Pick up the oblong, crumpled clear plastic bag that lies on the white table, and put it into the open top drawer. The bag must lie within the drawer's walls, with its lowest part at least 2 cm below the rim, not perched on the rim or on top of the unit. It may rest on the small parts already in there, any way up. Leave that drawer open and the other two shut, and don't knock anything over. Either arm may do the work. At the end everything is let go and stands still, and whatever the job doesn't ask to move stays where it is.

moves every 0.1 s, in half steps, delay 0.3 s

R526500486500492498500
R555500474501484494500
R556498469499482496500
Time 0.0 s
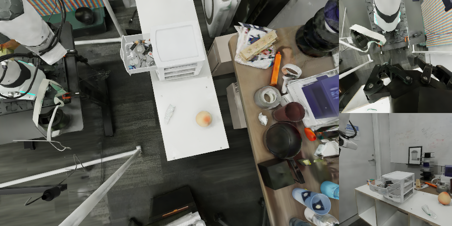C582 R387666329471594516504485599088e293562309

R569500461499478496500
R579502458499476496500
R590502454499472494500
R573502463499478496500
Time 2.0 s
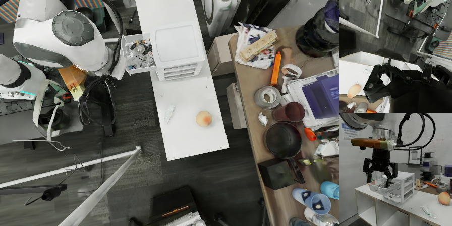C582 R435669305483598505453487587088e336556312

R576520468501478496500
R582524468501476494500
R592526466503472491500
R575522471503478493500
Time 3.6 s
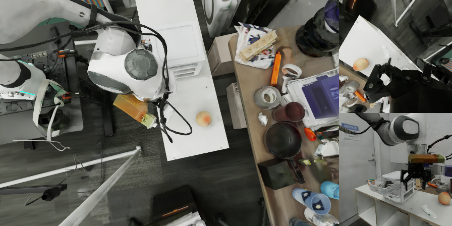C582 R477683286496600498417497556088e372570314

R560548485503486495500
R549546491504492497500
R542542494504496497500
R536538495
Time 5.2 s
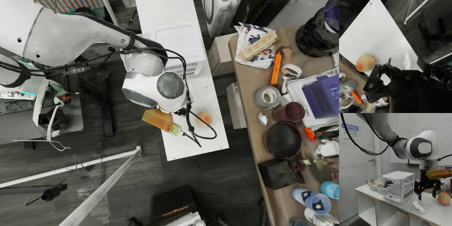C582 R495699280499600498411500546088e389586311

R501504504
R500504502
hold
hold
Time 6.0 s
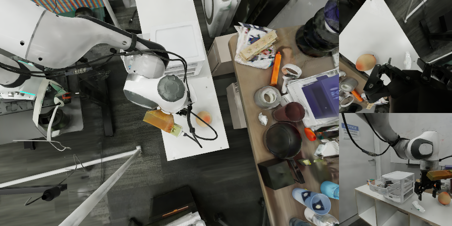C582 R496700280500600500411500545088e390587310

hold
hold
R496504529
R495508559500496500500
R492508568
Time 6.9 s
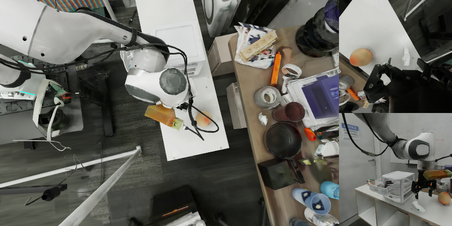C582 R496701286499600501410499543088e390587311

R497582507495504495500
R500570498495504495500
R502556498495504495500
R502532500497504494460
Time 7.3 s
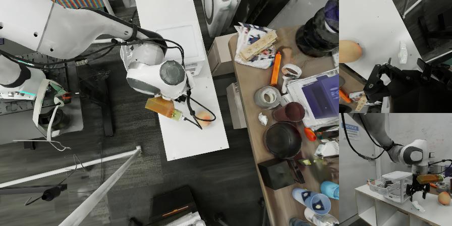C582 R494709295497600502408497540088e391588314

R504512501497504494460
R506502501497504494460
R506500501497504494460
R506500501497504494460
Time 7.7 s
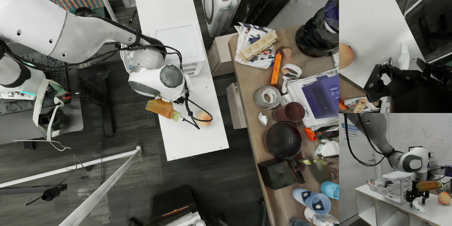C582 R493717295497600501408497540081e394592314

R506500501497504494460
R502500502497504494460
R498502500497502496460
R494502501500502498468
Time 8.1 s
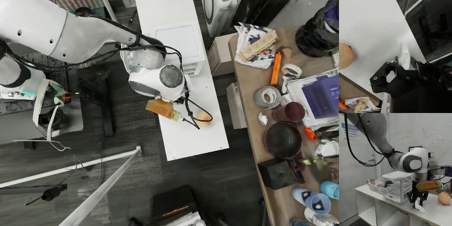C582 R494717295498600501409498541045e394592314

R492502501500500500468
R490502501500500500468
R492502501
R492502501
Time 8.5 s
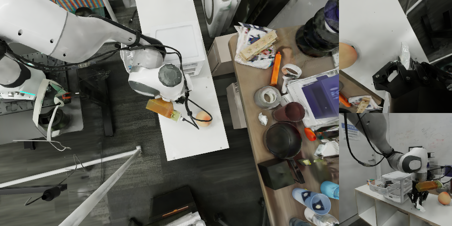C582 R495717295500600500409500542033e394592314

R494502501
R496502499
R496474499500498502490
R495448497500496502490
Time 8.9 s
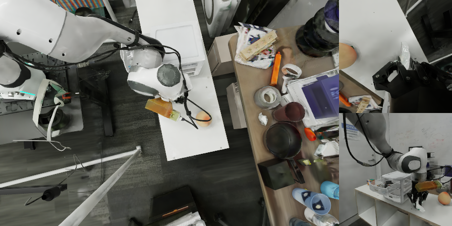C582 R495717295501600500409500542033e393591314

R493406495500488502490
R489366494500478502490
R481342493498472502490
R471332492498468502490
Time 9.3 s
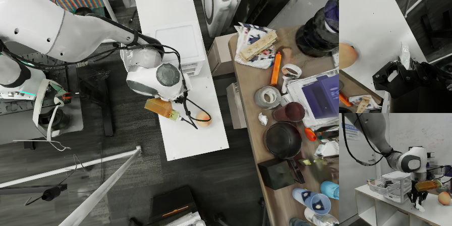C582 R494715295501600500409500542033e392589314

R457336496499468504490
R450342503501468504490
R458390502501476504490
R472434500500484502490
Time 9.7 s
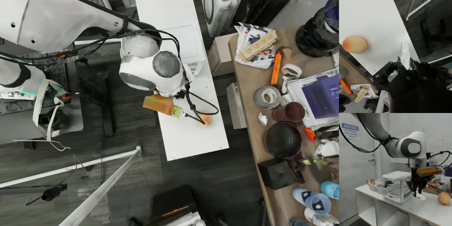C582 R493695295501600500405501532033e385581314

R483472494498490502490
R491492491499492504490
R496496488499494504490
R501490490498494502490
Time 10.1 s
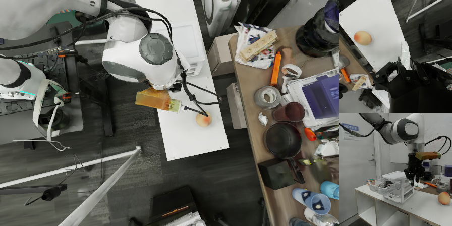C582 R488679297501600501403501523033e376572314

R504488489
R505488493
R505488495
R506492499
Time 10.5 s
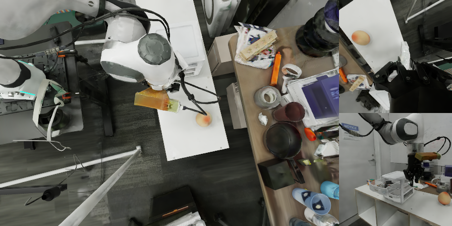C582 R487680296500600501402500521033e375572314

R504496499
hold
hold
hold
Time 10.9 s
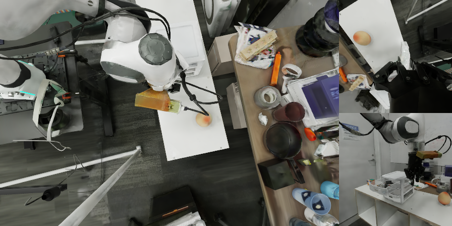C582 R487678295500600500402500519033e375572313

hold
hold
hold
hold
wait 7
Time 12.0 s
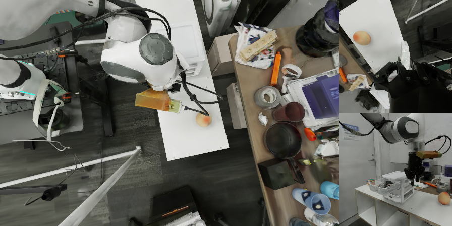C582 R487678295500600500402499519033e375572313

R486468512500494500490
R469434525500488500490
R445408553500480500490
R422390576500476500490
R412410590500476500490
R409436592500478500490
R410462588500480500490
R426484561500484500490
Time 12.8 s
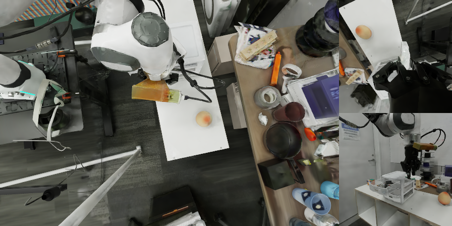C582 R484667302500600500401500511033e369568314

R432498561500486500490
R437506564500486500490
R438510576500484498490
R451508564499486496490
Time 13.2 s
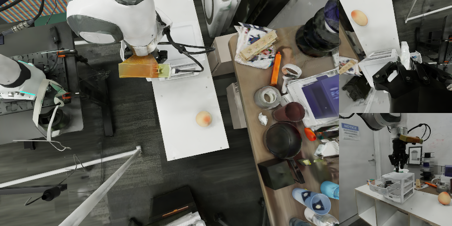C582 R475660315499600500400499501033e359562317

R457518563501486496490
R459530563501488494490
R460542569501486494490
R466536556501488494490
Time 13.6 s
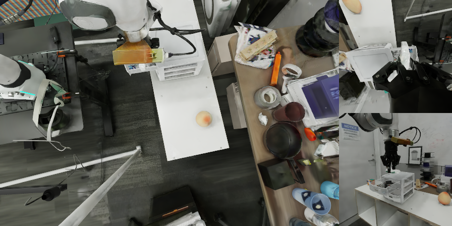C582 R468662325497600500400497493033e355560318

R473548547501492494490
R479562535501494494490
R485554522499496494490
R490560514
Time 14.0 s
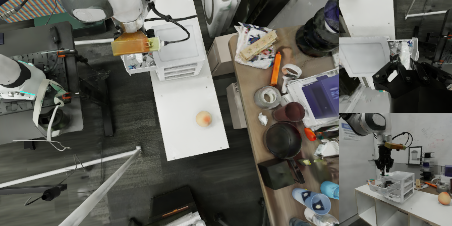C582 R464667335497600500401497486033e354560320

R495560507
R499556504
R499552504
R499538504
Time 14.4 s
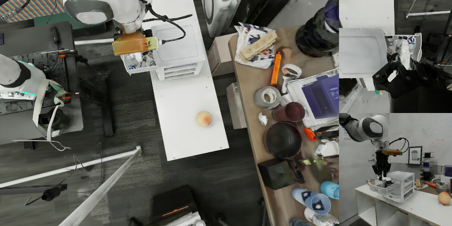C582 R462674338498600500401498484033e355560321

R499526504
R498514502501502496520
R498506502501502494520
R498502502501502494521
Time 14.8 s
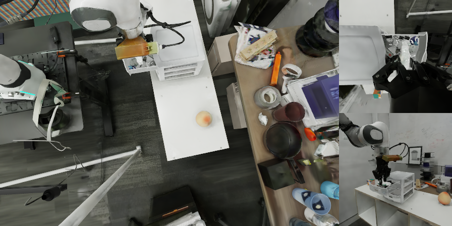C582 R462682338497600500401497483033e358562321

R498502502501502494514
R496502503501502496505
R496502503
R496502503
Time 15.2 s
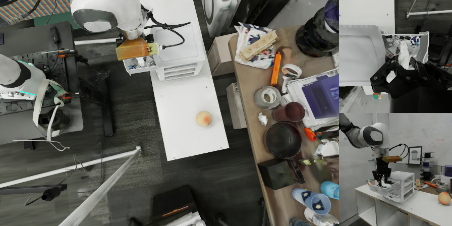C582 R462683338498600500401498483051e359562321

R494500503
R494496503
R496494501
R498494500
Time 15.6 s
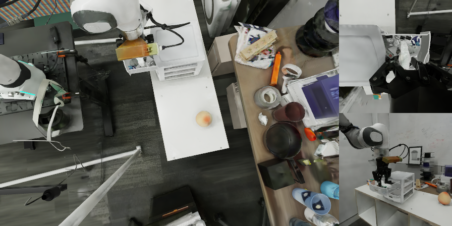C582 R462684338499600500401499483053e359562321

R498496500
R498468500
R498440502
R498400502
